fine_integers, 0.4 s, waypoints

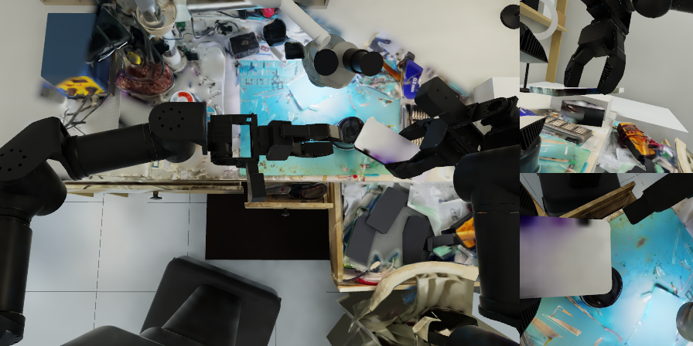R 560 -258 142, -14 39 -91, 96 -18 -23, 80. L 532 -129 163, 37 -92 -12, -22 3 -97, 57. Camera 314 -31 849, 15 4 -99, 35 -94 2
56022,-25828,14208,-21397,-17007,-1832,7981,53229,-12897,16258,-6362,21671,-20026,5671

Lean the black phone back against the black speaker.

56008,-25803,14215,-21382,-17000,-1841,3896,54897,-16612,15471,-6478,21538,-20080,4870
